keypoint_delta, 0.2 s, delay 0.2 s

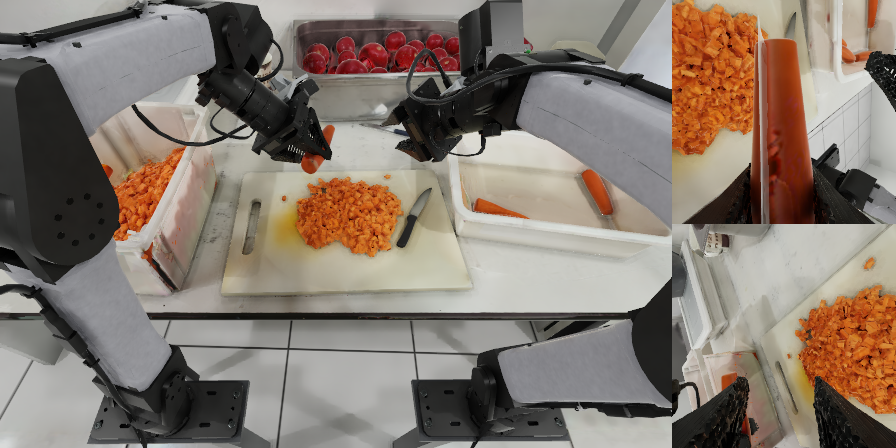R 100 341 451, -49 67 56, 57 73 -37, 44. L -24 359 412, 69 73 0, 71 -67 -22, 30. Camera 562, 1 79 61, 100 -1 0

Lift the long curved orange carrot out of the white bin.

R534504491559545510551529465 L452471490435559520472511506
